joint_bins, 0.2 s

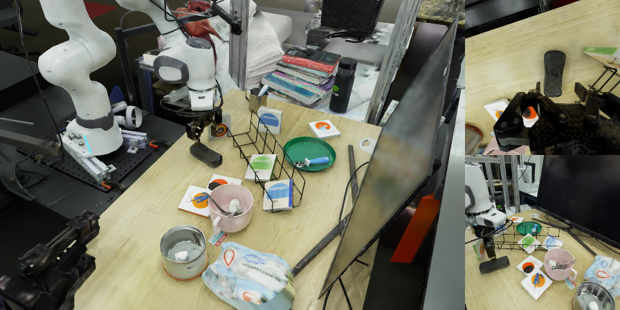R joints -2 -4 21 -160 4 158 30, 367 116 80, 1 0 -100, 25 97 0, 72. Camera 901 -693 832, -36 67 -65, 88 47 0

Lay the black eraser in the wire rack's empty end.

125 147 126 130 106 143 143 208
